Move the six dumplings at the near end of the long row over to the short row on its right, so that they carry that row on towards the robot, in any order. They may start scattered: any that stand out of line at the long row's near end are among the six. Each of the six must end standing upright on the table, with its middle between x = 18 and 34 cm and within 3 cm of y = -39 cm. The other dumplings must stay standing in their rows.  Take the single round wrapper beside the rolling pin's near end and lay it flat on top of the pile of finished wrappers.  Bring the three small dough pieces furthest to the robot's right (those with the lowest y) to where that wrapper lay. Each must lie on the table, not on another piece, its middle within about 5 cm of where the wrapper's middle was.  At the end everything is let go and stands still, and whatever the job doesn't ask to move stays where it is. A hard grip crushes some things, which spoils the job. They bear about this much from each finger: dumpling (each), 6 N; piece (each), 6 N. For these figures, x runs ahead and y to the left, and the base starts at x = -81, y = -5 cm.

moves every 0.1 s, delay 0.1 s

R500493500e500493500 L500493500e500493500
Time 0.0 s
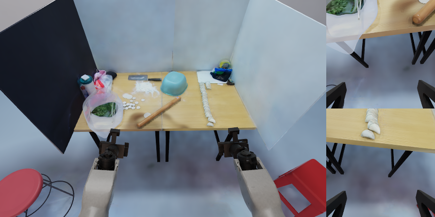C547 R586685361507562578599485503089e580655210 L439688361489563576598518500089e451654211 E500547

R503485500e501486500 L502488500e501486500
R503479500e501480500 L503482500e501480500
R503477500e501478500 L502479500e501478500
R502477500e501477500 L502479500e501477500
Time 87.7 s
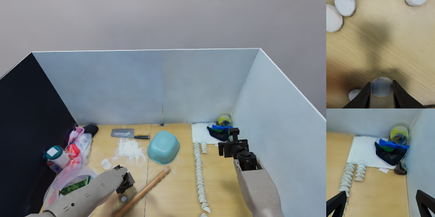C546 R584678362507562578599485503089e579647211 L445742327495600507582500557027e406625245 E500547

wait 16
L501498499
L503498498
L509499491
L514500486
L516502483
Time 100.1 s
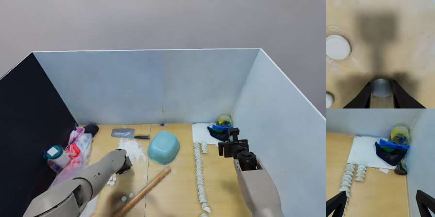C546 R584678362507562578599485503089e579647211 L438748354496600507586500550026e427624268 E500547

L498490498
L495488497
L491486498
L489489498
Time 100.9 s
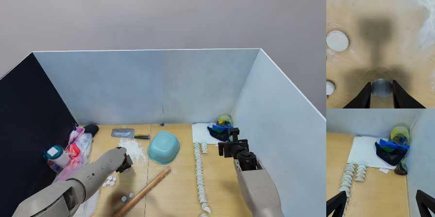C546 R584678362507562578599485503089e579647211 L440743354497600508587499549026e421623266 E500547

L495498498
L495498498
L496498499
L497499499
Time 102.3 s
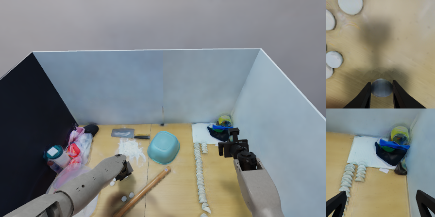C546 R584678362507562578599485503089e579647211 L441743341496600508585500553026e412624256 E500547

L505500469500497500500
L505499471
L502500480
L501501484500499500500
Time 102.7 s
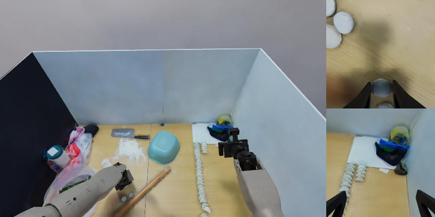C546 R584678362507562578599485503089e579647211 L443743330495600508583500555026e406624248 E500547

L502501486
L502501487500498500500
L502502487
L501504491
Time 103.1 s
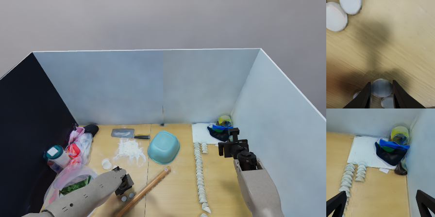C546 R584678362507562578599485503089e579647211 L444744325495600508582500557026e404624245 E500547

L500505495
L500504497
L501505499
L501505499
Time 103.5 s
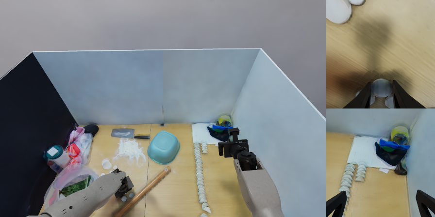C546 R584678362507562578599485503089e579647211 L444745323495600507582500558026e404625244 E500547

L502504500
L504502500
L504502500
L503502500
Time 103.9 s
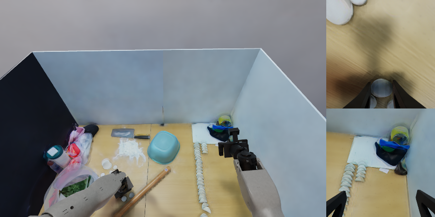C546 R584678362507562578599485503089e579647211 L443747323495600507582500558026e405625244 E500547

L503501500
L503501500
L503500500501500500510
L503500500501500500510
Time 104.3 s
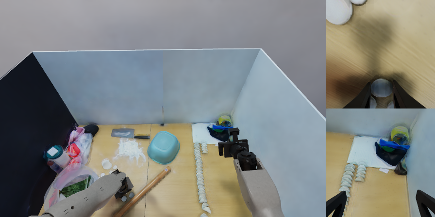C546 R584678362507562578599485503089e579647211 L443747323495600507582500558028e405625244 E500547

L503500500500500500507
hold
L502499501
hold
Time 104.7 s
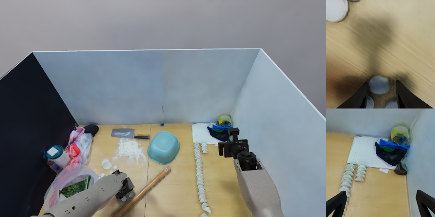C546 R584678362507562578599485503089e579647211 L444748322495600508582500558035e406626244 E500547

L499498500
hold
L499498501
L499498501
hold
L499498499
L498497499
L498494499
L498491499
L497488499
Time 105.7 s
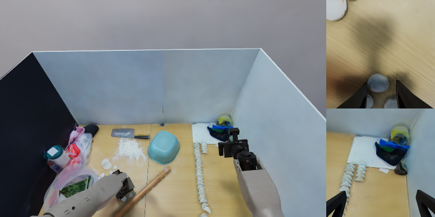C546 R584678362507562578599485503089e579647211 L445747322495600508582500557035e405625244 E500547

L496485499
L497478499
L497473500
L497471500
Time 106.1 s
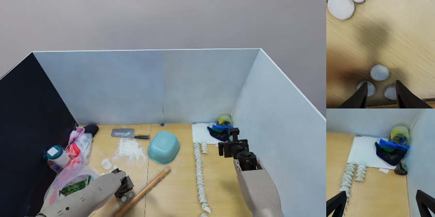C546 R584678362507562578599485503089e579647211 L445740322495600507582500557035e401623243 E500547

L496471500
L497476499
L497482499
L498491499
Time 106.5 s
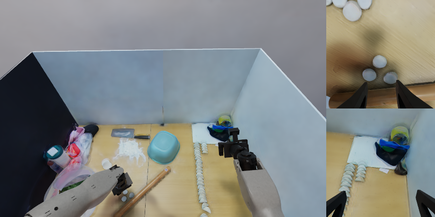C546 R584678362507562578599485503089e579647211 L444731322495600508582500557035e396619242 E500547

L498496499
L499498499
hold
L499499499
L499499499
L499499499
L499499500
L499498500
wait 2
L501499500501501500500e500499499
L504499500502502500500e501501498
L509498501503503499500e503503495
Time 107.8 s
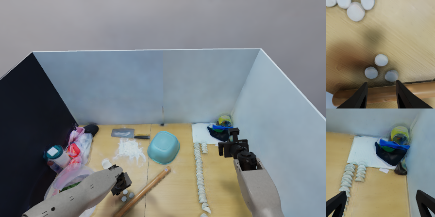C546 R584678362507562578599485503089e579647211 L444729322495600508582500557035e395619241 E500547

L515498502504505499500e505506493
L521498501505506499500e508509490
L529498500506508498500e510511488
L534497498507509497500e511513485
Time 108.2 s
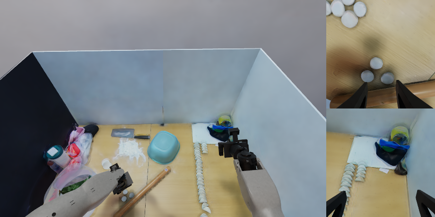C546 R584678362507562578599485503089e579647211 L446728324494599516585497552035e396621238 E500547

L533496498508509498500e512513482
L532493499509509498500e513514479
L533491499510509498500e514514477
L533489498511509498500e515514475
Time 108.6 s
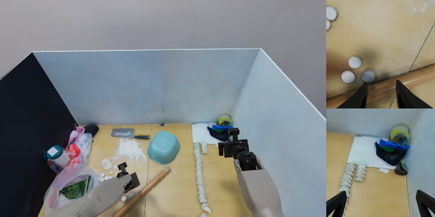C546 R584678362507562578599485503089e579647211 L456725326498596529591489541035e400626231 E500547

L531488497511509499500e515514473
L527486496511508500500e516513472
L524484497511508501500e517512471
L521482497511507501500e517511469
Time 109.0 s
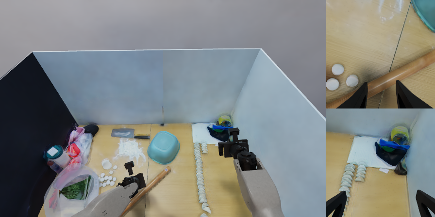C546 R584678362507562578599485503089e579647211 L465719328501589546595485528035e405631221 E500547

L517481496511506501500e517510468
L513481494510506502500e516508468
L508481493509505504500e516507468
L504481493509504504500e516505469
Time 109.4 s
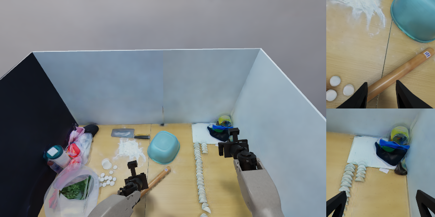C546 R584678362507562578599485503089e579647211 L468710329501580560598486517035e411635209 E500547

L502481494509503504500e515504470
L499483493508503505500e514503471
L497484492507503505500e513502473
L496485492506502505500e512500475
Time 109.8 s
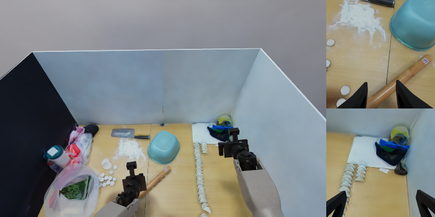C546 R584678362507562578599485503089e579647211 L466702329498571571599492511035e416636198 E500547

L495487492505501505500e511500478
L496488493504501504500e510499481
L497491494503501503500e508499485
L498493495e506499489
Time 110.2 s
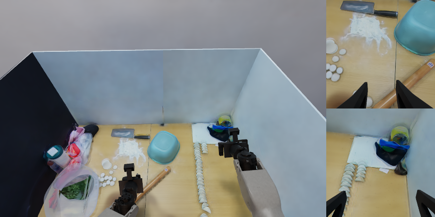C546 R584678362507562578599485503089e579647211 L462696327493564576600499510035e419637190 E500547

L500496497500501501500e504499493
L502497498e503499497
L504498499
L503498500
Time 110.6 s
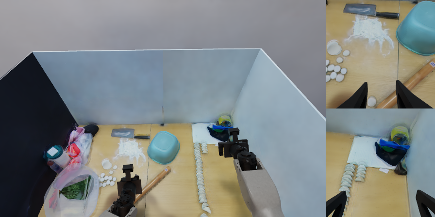C546 R584678362507562578599485503089e579647211 L461695326492564576600501509035e420637188 E500547

L503499500
L503499500
L502499500
hold
hold
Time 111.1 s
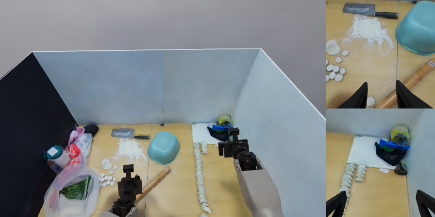C546 R584678362507562578599485503089e578647211 L462695326493564576600500509035e420637188 E500547

hold
B501505500
B502510500
B502514500
B502518500
B502519500
B502520500
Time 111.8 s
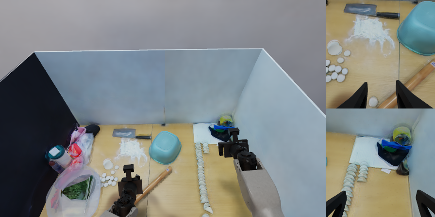C546 R582684360507562578599485503089e576653209 L459701324493564576600500509035e417643187 E500547

B502520500
B502520500
B502520500
B502520500
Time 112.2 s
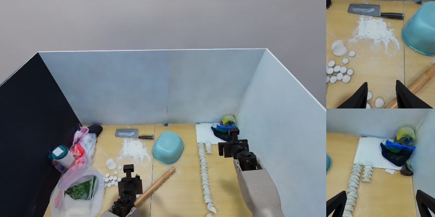C547 R585688359507562578599485503089e579658208 L463706323493564576600500509035e421647185 E500547

B502520500
B502520500
B502520500
B502519500
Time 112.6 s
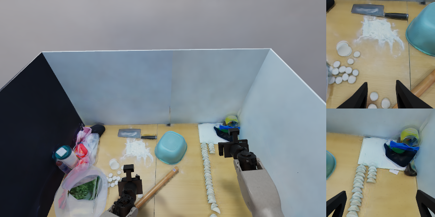C547 R585685361506562578599485504089e580654210 L463702324493564576600500510035e422644186 E500547

B502519500
B502519500
B502520500
B502520500
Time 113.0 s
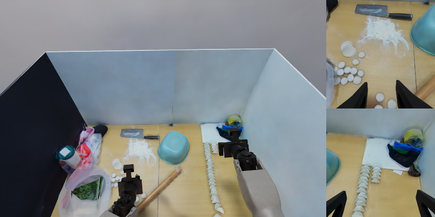C547 R586685363507562578599485503089e581655212 L464703327493564576600500509035e423644189 E500547

B502520500
B502520500
B502520500
B502520500
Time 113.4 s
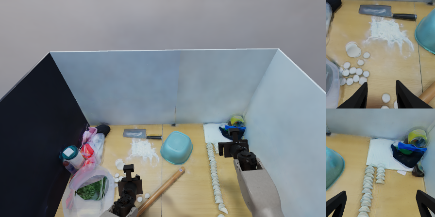C547 R585686364506562578599485504089e581655213 L463703327493564576600500510035e422645189 E500547

B502520500
B502520500
B502519500
B502519500
